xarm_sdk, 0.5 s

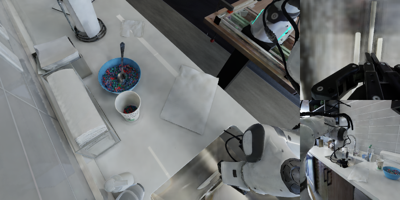R 589 389 39, 3 -1 -100, -6 100 -1, 4. Camera 837 218 739, -24 -37 -90, -83 55 0
arm.set_servo_cartesian([589.4, 388.6, 38.8, -179.1, 1.9, -176.7])
arm.set_gripper_position(39)

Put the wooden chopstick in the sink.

arm.set_servo_cartesian([600.3, 394.4, 24.4, -180.0, 2.6, -177.0])
arm.set_gripper_position(1)
